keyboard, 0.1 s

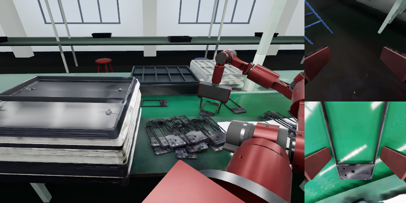R 332 454 708, -1 100 0, 85 1 -52, 92. L -675 813 9, -55 66 52, 68 -1 73, 91. Base. Head -48 30. Camera 456, 0 50 87, 100 0 0

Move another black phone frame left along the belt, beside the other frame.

R> f1 x7 L> x1
